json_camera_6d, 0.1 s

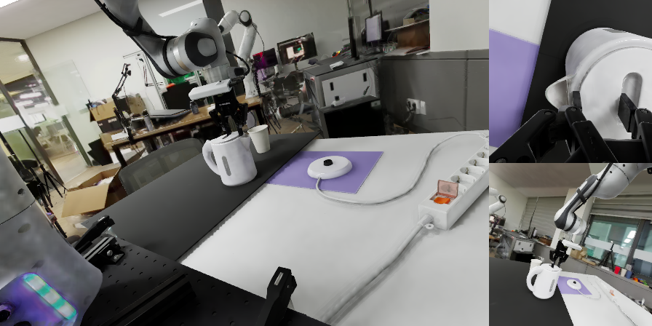R -33 -101 855, 26 90 35, -88 7 46, 42. Camera 379, -28 -89 -35
{"arm": {"position": [-0.033, -0.101, 0.855], "rotation": [-0.391, 0.431, -0.813, -0.883, 0.074, 0.464], "gripper": 0.042}}

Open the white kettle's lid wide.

{"arm": {"position": [-0.041, -0.105, 0.854], "rotation": [-0.429, 0.439, -0.790, -0.807, 0.208, 0.553], "gripper": 0.032}}
